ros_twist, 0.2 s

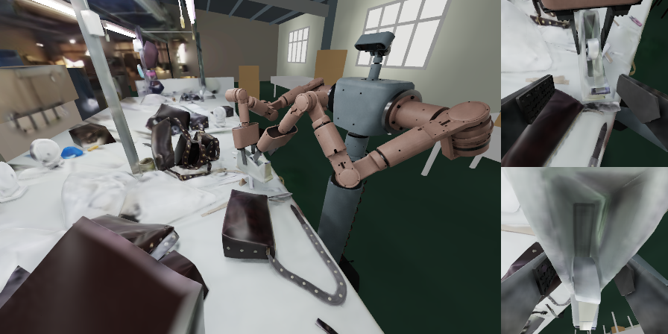R 516 -146 180, -6 12 -99, -90 -44 0, 55. L 484 -25 262, 21 -56 -80, -94 -35 0, 82. Camera 769 747 652, -24 -84 -48, -96 28 -1

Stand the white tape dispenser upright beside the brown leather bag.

right_twist: {linear: {x: -0.046, y: 0.198, z: 0.034}, angular: {x: -0.05, y: -0.01, z: -0.38}}
right_gripper: {position: 0.014}
left_twist: {linear: {x: 0.000, y: 0.000, z: 0.000}, angular: {x: 0.00, y: 0.00, z: 0.00}}
left_gripper: {position: 0.082}
